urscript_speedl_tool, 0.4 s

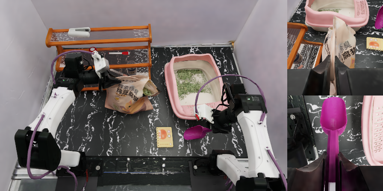R 285 770 296, -39 92 6, 10 -2 99, 20. L -114 680 483, 95 21 24, 23 7 -97, 6. Camera 934, -1 86 51, 100 1 0

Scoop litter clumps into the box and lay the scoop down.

speedl(in_tool([-0.002, -0.003, -0.002, 0.01, -0.01, -0.01]), a=5) # right
rq_move(255) # right
speedl(in_tool([-0.001, -0.006, -0.004, 0.03, 0.02, 0.03]), a=5) # left
rq_move(255) # left
